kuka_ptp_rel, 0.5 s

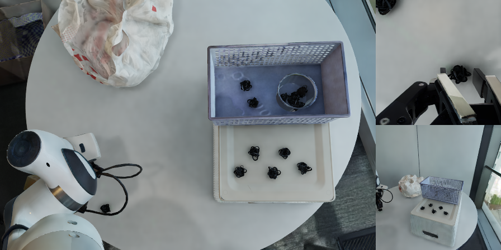R joints 21 38 11 -110 -11 146 64, 518 332 19, -3 1 -100, 42 91 0, 40. Camera 447 -10 933, 19 6 -98, -2 -100 -7

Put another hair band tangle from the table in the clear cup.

PTP_REL {A1 0.30, A2 -0.14, A3 -0.25, A4 -0.22, A5 -0.09, A6 0.30, A7 0.22}
